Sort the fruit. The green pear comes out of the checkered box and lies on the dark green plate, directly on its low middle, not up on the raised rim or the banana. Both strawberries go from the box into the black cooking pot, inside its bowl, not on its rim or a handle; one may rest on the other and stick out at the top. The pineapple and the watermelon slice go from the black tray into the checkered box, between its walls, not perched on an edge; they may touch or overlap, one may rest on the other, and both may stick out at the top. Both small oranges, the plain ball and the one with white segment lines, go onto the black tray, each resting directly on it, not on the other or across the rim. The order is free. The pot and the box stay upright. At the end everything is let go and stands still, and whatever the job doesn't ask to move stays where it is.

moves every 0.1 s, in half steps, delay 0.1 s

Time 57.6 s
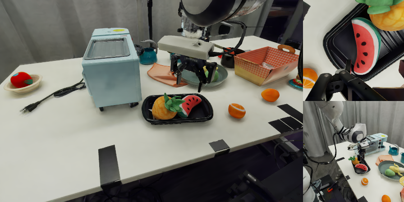C538 R525573356500600500423500564078e578435280

R505494497
R504494499
R504494499
R502494500
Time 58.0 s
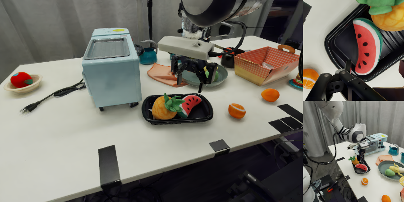C538 R525573356501600500423501564078e578435280

R502496498
hold
hold
hold
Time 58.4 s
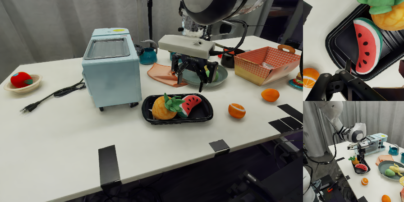C538 R525573356500600500424501564078e578434280

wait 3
R498508500
R498518500
R496540499
R494562499
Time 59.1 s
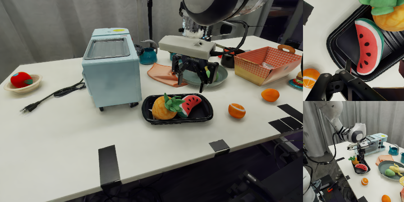C538 R526573355501600499423501564078e577435280

R493582504
R491596506
R490596508
R486590509
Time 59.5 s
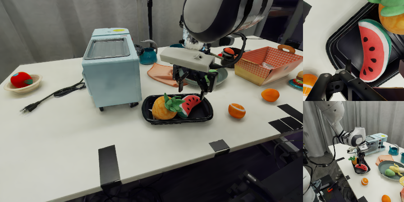C538 R527583354502600500423502564078e574437284

R484576510
R484564510
R482548512
R483538514
